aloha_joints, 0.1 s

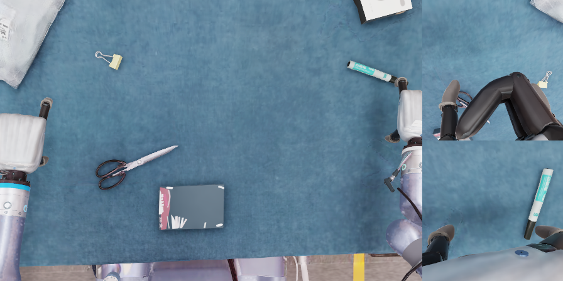R joints 45 -75 11 -67 -25 41 -41, 518 -451 84, 10 6 -99, 99 -14 9, 104, tips -13 69 146, -15 167 138, -22 84 85, -39 81 76, -54 84 60. L joints -41 -75 -13 -95 39 60 51, 477 295 104, 16 -16 -97, 97 -13 18, 105, tips 10 72 144, 16 169 138, 26 84 89, 39 86 72, 55 87 60. Camera 442 -9 946, 2 -5 -100, -1 -100 5
[-0.712, -1.305, -0.228, -1.664, 0.682, 1.046, 0.890, 1.00, 0.010, 0.072, 0.144, 0.016, 0.169, 0.138, 0.026, 0.084, 0.089, 0.039, 0.086, 0.072, 0.055, 0.087, 0.060, 0.779, -1.303, 0.187, -1.178, -0.436, 0.716, -0.716, 1.00, -0.013, 0.069, 0.146, -0.015, 0.167, 0.138, -0.022, 0.084, 0.085, -0.039, 0.081, 0.076, -0.054, 0.084, 0.060]

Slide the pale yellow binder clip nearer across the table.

[-0.805, -1.346, -0.240, -1.601, 0.585, 0.995, 0.940, 0.99, 0.010, 0.072, 0.144, 0.016, 0.169, 0.138, 0.026, 0.084, 0.089, 0.039, 0.086, 0.072, 0.055, 0.087, 0.060, 0.869, -1.375, 0.160, -1.012, -0.304, 0.603, -0.774, 1.00, -0.013, 0.069, 0.146, -0.015, 0.167, 0.138, -0.022, 0.084, 0.085, -0.039, 0.081, 0.076, -0.054, 0.084, 0.060]
